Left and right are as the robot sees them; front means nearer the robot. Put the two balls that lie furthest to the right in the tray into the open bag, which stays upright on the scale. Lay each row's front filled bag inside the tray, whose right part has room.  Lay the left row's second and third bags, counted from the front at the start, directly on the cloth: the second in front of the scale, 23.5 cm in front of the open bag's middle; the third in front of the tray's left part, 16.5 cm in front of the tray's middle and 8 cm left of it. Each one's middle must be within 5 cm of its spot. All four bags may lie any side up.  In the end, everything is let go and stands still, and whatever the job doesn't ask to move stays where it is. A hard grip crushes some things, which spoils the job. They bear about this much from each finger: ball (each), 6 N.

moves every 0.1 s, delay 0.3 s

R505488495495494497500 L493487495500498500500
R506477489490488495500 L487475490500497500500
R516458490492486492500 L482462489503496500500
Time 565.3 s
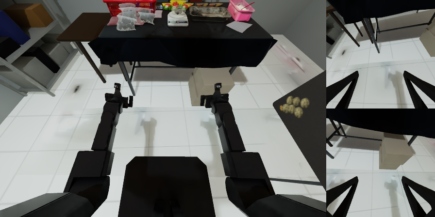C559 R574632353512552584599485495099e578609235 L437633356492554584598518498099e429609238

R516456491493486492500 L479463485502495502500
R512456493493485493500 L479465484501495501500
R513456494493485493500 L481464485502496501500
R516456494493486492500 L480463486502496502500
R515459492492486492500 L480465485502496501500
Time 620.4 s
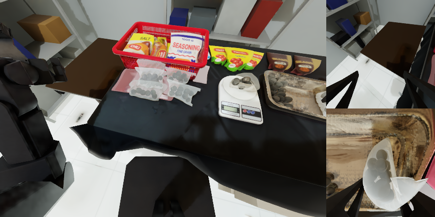C559 R670588307500600500594500467063e644508240 L399560322462554575592518533099e405594235

R500503503
R500502503
R500502503
R500501503
R500501502
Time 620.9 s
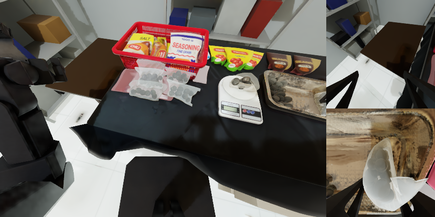C559 R670589307499600501594501467063e644508240 L399560322462554575593518533099e405594235

R500501502
R500501502
R500501502
R500501502501500500520
R500501502501500500520
R500501502500500500518
R499499502
R499498504
R500499503
R500499502
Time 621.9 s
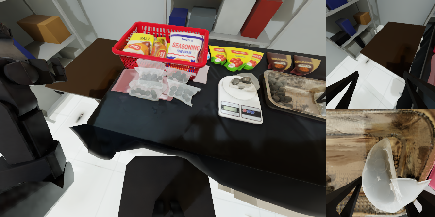C559 R671590307500600501594501467081e644508240 L399560322462554575592518533099e405594235

R501477501
R500455500
R494441507505499500500
R487442505505498501500
R474466500503493501500
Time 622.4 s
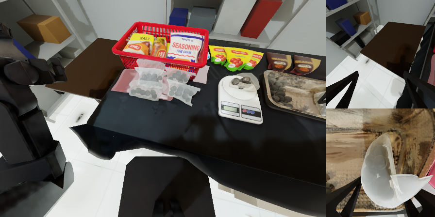C559 R671584307500600496594499467081e644507239 L399560322462554575592518533099e405594235

R464483503504490500500
R459494500501488500500
R459495500501487501500
R460495500502488500500
R461495499502489500500
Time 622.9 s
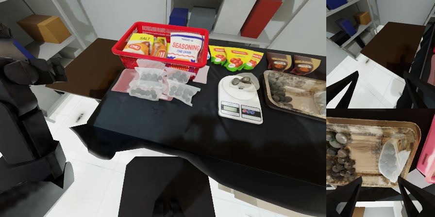C559 R661569308500600500596500474081e645506232 L399560322462554575592518533099e405594235

R460495499502489500500
R460494500502489500500
R460494500502488500500
R459494501502488500500
R458494501502488500500
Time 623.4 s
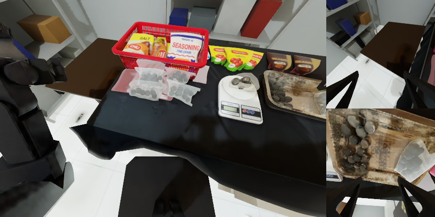C559 R643569309499600499600501491081e645506231 L399560322462554575592518533099e405594235

R457493503502488500500
R455493504502487500500
R456493503502487500500
R456494502502487500500
R456495502501488500500
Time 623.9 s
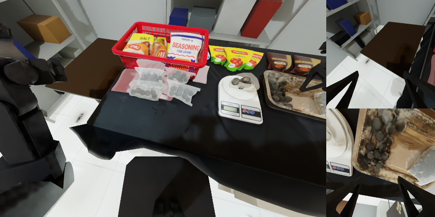C559 R626568308499600499600501507081e645505234 L399560322462554575592518533099e405594235

R456495501501487500500
R457496501501487500500
R457497500501488501500
R457497500501488500500
R457497500501487500500
